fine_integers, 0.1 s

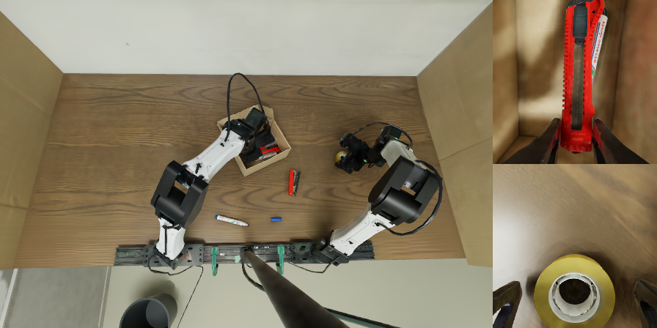R 360 -398 20, 27 29 -92, 71 -71 -1, 84. L 357 -21 77, 13 -25 -96, -89 -46 0, 23. Camera 38 33 903, 32 -4 -95, -1 -100 3
36015,-39770,1989,-27034,-11145,-5520,8440,35686,-2085,7733,25417,-15371,3602,2281

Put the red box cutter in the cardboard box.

35931,-39713,2000,-27034,-11145,-5520,8529,35405,-1894,7267,25463,-15480,3316,0
